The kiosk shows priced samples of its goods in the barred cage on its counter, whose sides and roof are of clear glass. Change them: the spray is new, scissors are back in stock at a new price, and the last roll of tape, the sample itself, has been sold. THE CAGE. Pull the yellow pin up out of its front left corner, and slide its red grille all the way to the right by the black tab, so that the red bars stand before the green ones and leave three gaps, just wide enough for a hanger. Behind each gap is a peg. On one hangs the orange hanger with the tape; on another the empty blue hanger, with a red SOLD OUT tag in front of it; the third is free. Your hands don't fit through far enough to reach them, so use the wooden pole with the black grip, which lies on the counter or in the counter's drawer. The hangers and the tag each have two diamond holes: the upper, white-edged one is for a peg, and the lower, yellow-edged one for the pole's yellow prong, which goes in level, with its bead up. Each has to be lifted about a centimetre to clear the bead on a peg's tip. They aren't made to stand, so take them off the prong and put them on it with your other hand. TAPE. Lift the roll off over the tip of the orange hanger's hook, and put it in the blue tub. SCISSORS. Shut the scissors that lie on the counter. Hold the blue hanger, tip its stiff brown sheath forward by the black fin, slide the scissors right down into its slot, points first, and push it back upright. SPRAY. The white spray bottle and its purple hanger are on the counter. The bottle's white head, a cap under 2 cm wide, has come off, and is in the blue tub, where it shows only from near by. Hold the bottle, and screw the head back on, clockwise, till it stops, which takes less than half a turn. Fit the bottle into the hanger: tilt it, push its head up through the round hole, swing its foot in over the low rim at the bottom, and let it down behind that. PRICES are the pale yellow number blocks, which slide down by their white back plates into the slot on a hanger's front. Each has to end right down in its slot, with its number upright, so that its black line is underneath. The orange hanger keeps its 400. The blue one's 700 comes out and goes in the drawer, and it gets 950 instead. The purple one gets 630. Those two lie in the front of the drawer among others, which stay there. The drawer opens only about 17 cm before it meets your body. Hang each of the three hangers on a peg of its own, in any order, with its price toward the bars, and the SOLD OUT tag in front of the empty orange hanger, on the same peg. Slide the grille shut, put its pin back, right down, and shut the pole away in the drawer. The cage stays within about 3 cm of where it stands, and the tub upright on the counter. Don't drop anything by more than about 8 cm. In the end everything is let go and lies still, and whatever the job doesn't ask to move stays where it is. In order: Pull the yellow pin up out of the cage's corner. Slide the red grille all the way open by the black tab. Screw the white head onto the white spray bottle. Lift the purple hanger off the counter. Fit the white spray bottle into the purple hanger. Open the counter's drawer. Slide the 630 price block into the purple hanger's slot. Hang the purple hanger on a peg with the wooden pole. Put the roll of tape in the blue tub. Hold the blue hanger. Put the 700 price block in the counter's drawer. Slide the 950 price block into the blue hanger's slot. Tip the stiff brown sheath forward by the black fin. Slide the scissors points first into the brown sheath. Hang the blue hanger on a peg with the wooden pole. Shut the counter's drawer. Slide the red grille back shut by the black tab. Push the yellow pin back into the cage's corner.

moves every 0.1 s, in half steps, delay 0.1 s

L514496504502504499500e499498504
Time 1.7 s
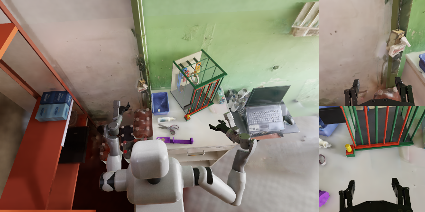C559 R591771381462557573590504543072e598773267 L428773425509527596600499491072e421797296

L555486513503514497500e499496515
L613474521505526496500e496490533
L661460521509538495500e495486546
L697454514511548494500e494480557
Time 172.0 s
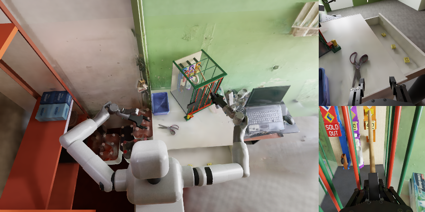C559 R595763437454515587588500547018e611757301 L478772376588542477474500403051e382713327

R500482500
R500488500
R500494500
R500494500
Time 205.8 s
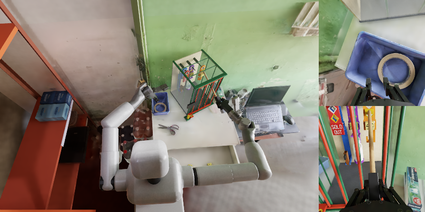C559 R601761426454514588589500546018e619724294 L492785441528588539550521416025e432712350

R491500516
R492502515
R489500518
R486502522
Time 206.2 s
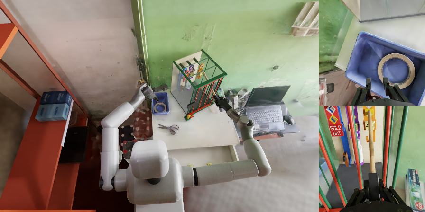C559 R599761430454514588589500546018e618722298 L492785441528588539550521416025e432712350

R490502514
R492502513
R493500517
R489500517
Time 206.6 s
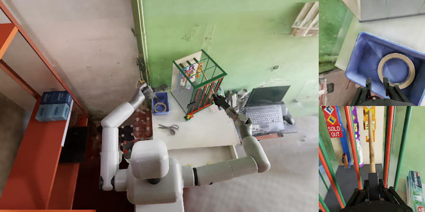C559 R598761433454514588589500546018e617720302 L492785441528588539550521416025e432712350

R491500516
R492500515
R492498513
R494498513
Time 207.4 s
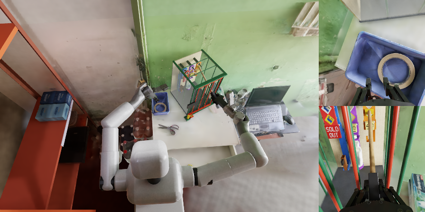C559 R596762437454514588589500547018e616719307 L492785441528588539550521416025e432712350

R500508500
R498508501
R500508500
R500510500
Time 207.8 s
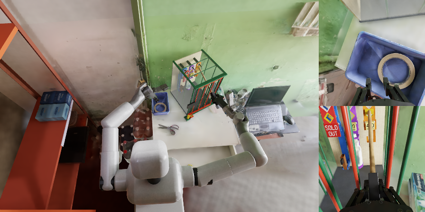C559 R596764437454514588589499546018e616719308 L492785441528588539550521416025e432712350

R500508500
R498508501
R498508501
R497510499
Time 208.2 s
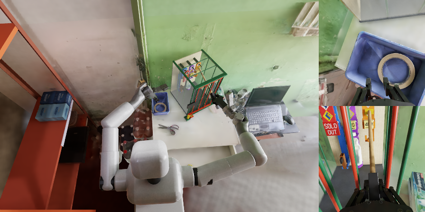C559 R596765437454514588589499546018e615719309 L492785441528588539550521416025e432712350

R499510498
R500508500
hold
hold
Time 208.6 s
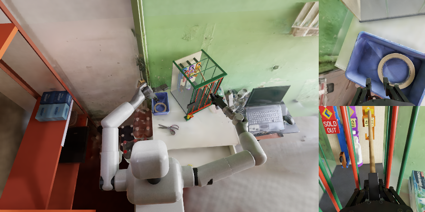C559 R596766437454514588589500546018e615719309 L492785441528588539550521416025e432712350

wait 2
R497498499
R497498499
R500498494
R505498490
R507498489
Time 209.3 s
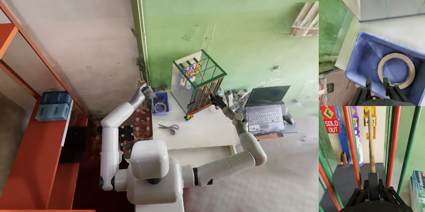C559 R595766436454514588588500547018e615719309 L492785441528588539550521416025e432712350

R504498494
R503500495
R503500495
R504500492
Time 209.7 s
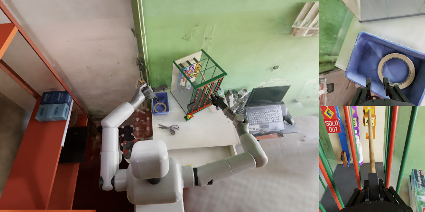C559 R596766435454514588589500546018e616720307 L492785441528588539550521416025e432712350

R504498492
R505500490
R503500495
R503500495
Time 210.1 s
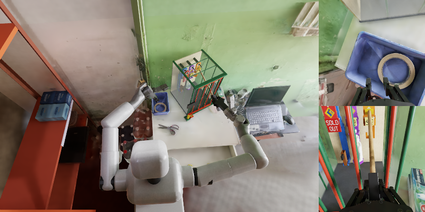C559 R597766433454514588589500546018e616720306 L492785441528588539550521416025e432712350

R502498493
R504498492
R504498492
R503500490
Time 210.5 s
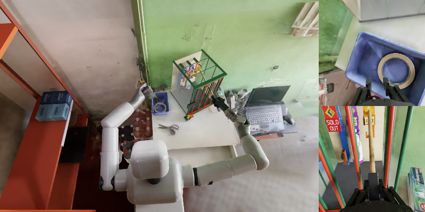C559 R598766432454514588589500546018e617721304 L492785441528588539550521416025e432712350

R502500493
hold
hold
hold
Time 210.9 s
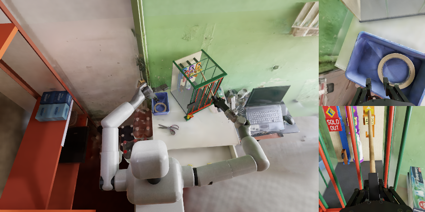C559 R598766431454514588589500546018e618722302 L492785441528588539550521416025e432712350

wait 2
R504498494e502502493
R514492478501498504490e506510475
R529486454502498506490e512522447
R543482433503500508490e514534422
R553478414504500507490e509544402
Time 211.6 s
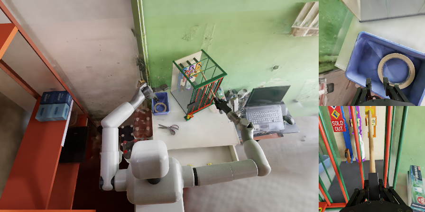C559 R602764424452512587588501548018e618725295 L492785441528588539550521416025e432712350

R558476398504500507490e499552391
R560474391507502508490e489562386
R559476387508504506490e477562388
R554486387506506504490e467562395
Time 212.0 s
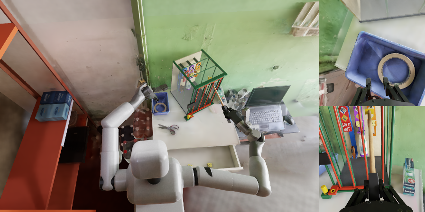C559 R614761400451508587587504549018e617736272 L492785441528588539550521416025e432712350

R548490393503508503490e460558408
R538494407503508503490e460550425
R527496430503506503490e465536446
R517500458e479522469
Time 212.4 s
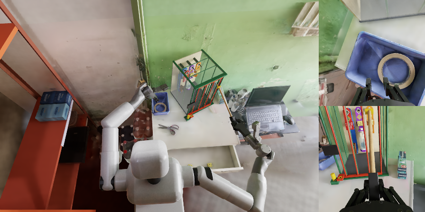C559 R621761382454507589589505546018e611746257 L492785441528588539550521416025e432712350

R507498483e492508488
R501496497
hold
hold
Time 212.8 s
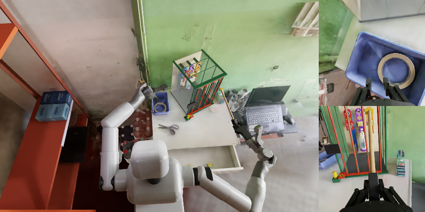C559 R622761378455506589589505545018e608748253 L492785441528588539550521416025e432712350

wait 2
R490500495e492506490
R458500481503498495490e474526473
R421496468504496488490e450548453
R401484462508496485490e431562447
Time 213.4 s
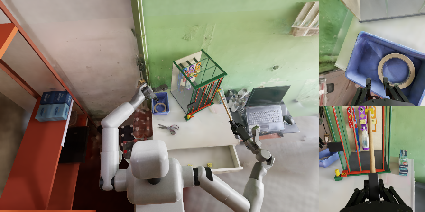C559 R614762375454508588589501546018e603753249 L492785441528588539550521416025e432712350

R401474464511498483490e423566452
R418474471511502483490e429558465
R448478484508502487490e451538479
R477486495504500494490e479516494
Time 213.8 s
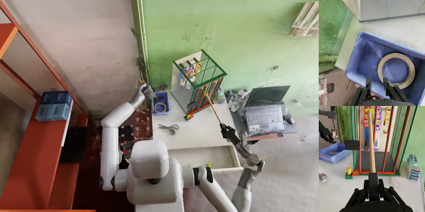C559 R599759369455508589588489546018e592762241 L492785441528588539550521416025e432712350

R496494499
hold
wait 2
R496502512501500502490e503508508
R481510544501500508490e512520530
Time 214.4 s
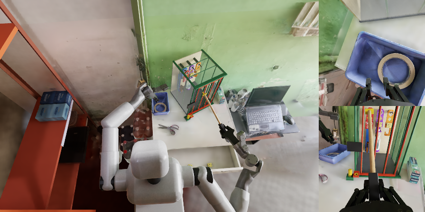C559 R597758369455508589588487546018e590765243 L492785441528588539550521416025e432712350

R463518584497500516490e524530557
R442520615495498516490e535536583
R425520627493496511490e540532598
R417518623489494506490e539524603
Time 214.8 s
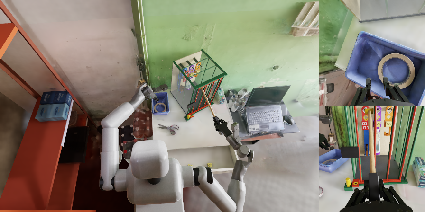C559 R588763391455507589589499545018e595770255 L492785441528588539550521416025e432712350

R424516606489496499490e535512596
R439510582492498494490e526504576
R460506550496498495490e517500549
R484500520e507498521
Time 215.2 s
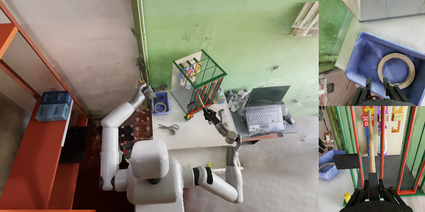C559 R577766406454514588589500546018e600772269 L492785441528588539550521416025e432712350

R497500505
hold
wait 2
R496498508
R494498513
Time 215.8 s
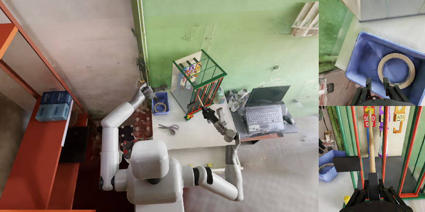C559 R575766408454514588589500546018e601772271 L492785441528588539550521416025e432712350

R492498513
R492498513
R494498513
R494500513
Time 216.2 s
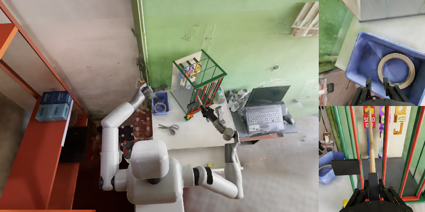C559 R574766411454514588589499546018e601772274 L492785441528588539550521416025e432712350

R494500513
R493500511
R493500511
R494500513
